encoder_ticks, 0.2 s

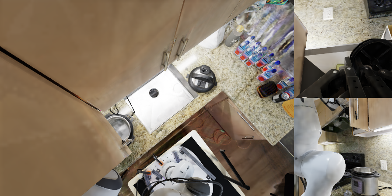R joints 18 -18 12 -90 -23 107 43, 508 206 857, 66 -14 -74, 22 98 1, 8. Camera 300 -9 1690, 17 -14 -98, -64 -77 0
2249,1846,2187,1029,1790,3263,2540,8

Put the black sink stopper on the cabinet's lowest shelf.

2237,1950,2179,1138,1781,3264,2507,0
